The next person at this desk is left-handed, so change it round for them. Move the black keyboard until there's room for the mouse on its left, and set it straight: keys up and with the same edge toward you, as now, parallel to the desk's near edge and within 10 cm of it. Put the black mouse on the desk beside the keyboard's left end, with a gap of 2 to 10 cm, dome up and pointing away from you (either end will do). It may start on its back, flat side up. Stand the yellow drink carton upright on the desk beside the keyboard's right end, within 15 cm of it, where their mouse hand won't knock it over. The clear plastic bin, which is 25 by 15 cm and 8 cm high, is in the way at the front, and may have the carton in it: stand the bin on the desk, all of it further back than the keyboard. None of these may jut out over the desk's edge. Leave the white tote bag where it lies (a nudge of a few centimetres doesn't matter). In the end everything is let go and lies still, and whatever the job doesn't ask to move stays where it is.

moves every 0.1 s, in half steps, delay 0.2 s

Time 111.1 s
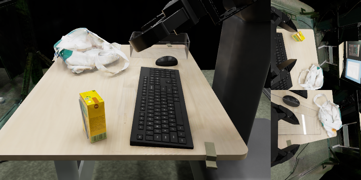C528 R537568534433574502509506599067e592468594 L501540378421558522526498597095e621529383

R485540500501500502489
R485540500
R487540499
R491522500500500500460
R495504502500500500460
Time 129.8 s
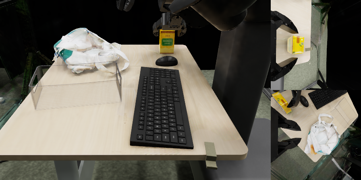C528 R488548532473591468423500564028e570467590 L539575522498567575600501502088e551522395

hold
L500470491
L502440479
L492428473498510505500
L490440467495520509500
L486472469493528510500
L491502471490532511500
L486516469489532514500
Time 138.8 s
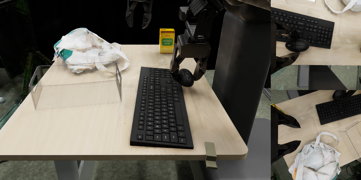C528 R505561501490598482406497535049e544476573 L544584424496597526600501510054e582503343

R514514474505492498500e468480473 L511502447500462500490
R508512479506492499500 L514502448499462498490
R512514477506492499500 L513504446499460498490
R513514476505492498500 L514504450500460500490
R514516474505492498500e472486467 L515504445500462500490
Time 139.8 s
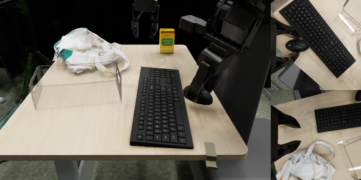C528 R511568488496599491402498521049e531474558 L548584397481597518570501572054e621504348

R514520478504492498500e477482464 L511504442500462500490
R506520484507492501500 L512504444499460498490
R509520481506494499500 L512504444499460498490
R511522480504494498500 L508502446498462501490
R511524482504494498500e486494465 L511502442498460501490
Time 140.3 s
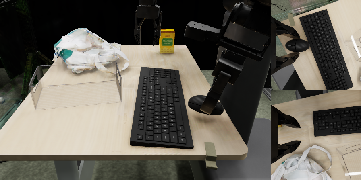C528 R514573482498600495401498515049e526474549 L551585384476596511541500591054e635507360

R513524481505494498500e484490459 L512504444499460498490
R506520484506494499500 L506506447500464500490e506524543
R507518486504494498500 L502508455499470503490e503518531
R506514489 L505508463498476501490
R505510491 L502514481500488500490
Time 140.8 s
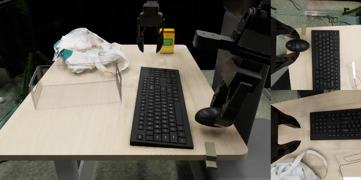C528 R517579477500600498400500510049e523474540 L553586371474597502509500600054e640513372

R504508494503498501500 L500520491
R504506494e494490483 L500520496499498498490
R505504496e493488485 L505518496
R496502500 L503514497500498500490e502490486
R499504498 L502514495e503488483
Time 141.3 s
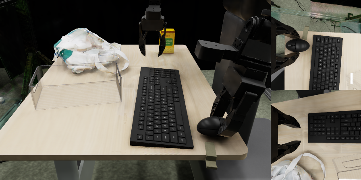C528 R518581475500600499400500508049e522475536 L553589367474597500501501600054e640514375

R501504497502498499500 L506514489
R501504497 L505514496499496498490
R501502497 L505512498
L501506497500498500527e502490486
L500504496498500501527e502486481
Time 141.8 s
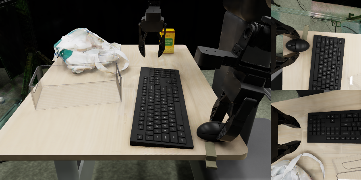C528 R518582474500600500400500507049e521474534 L553592367474597500500500600054e640513373

L505504491497500499524
L505504498499500498511
L504502498
L504502498
hold
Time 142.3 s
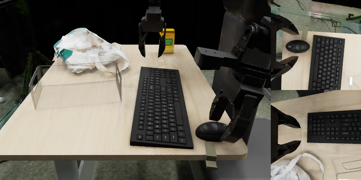C528 R518582474500600500400500507049e521475534 L553593367474596499499501600080e640512372

hold
L503468501
L506434499
L482432490496516502495
L466446483493532499495
L462466480492538497490
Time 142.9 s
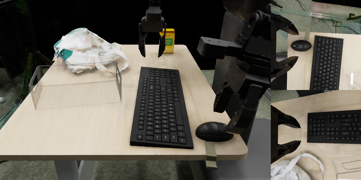C528 R518582474500600500400500507049e521475534 L554585367475597500502500600080e639511370

L466480478494538496493
L468486484495538494490
L468486484493538494493
L467486484493538494490e433412425
L469488485493538494493e428410434
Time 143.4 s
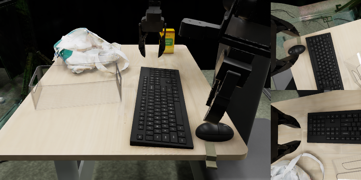C528 R518582474500600500400500507049e521475534 L544577363478598504535504594068e626496346

L469490481493536494492
L470494483495536494494
L468496484495538494493
L468500484493538494495
L469504485494536496495
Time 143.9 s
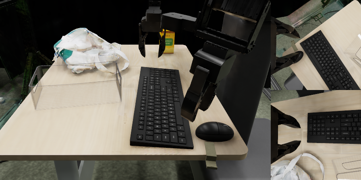C528 R518582474500600500400500507049e521475534 L535574360484599505565506576057e609477333

L467506486496536495500
L468510484495538494500
L466514483493538494500
L468518484495536494500
L467518484496536495500
